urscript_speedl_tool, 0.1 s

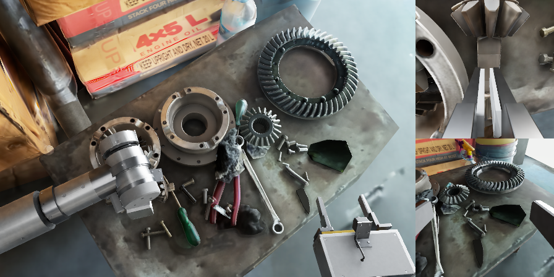R 310 759 142, -8 37 93, 100 3 7, 80. L -98 859 188, 0 100 0, 24 0 -97, 4. Camera 938, 6 94 34, 100 -6 0

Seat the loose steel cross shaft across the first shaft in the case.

speedl(in_tool([0.000, 0.000, 0.000, 0.00, 0.00, 0.00]), a=5) # right
rq_move(2) # right
speedl(in_tool([0.001, 0.003, 0.009, 0.00, 0.00, 0.00]), a=5) # left
rq_move(243) # left
